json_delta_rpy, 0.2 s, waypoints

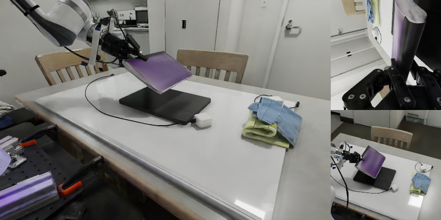R 556 56 157, 41 -80 -45, -3 48 -88, 29. Camera 43 -451 312, 70 55 -46, 61 -79 -1

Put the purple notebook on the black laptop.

{"arm": {"position": {"x": -30.9, "y": -31.4, "z": -9.1}, "rotation": {"roll": 1.8, "pitch": 0.7, "yaw": 0.4}, "grip": 0.00}}
